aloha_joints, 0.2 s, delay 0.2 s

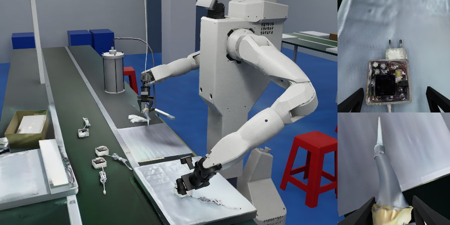R joints 36 -55 -17 111 0 -18 65, 355 -413 102, 17 46 -87, 94 -35 0, 50. L joints 4 77 -35 -85 28 -10 59, 434 476 74, 10 -64 -77, -98 -18 2, 83. Camera 958 1705 893, -32 -88 -34, -94 34 0
[0.071, 1.339, -0.606, -1.477, 0.492, -0.180, 1.026, 0.92, 0.635, -0.953, -0.296, 1.938, -0.004, -0.322, 1.141, 0.56]

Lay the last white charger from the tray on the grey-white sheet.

[0.091, 1.284, -0.614, -1.454, 0.458, -0.170, 1.017, 0.52, 0.635, -0.953, -0.296, 1.938, -0.004, -0.322, 1.141, 0.10]
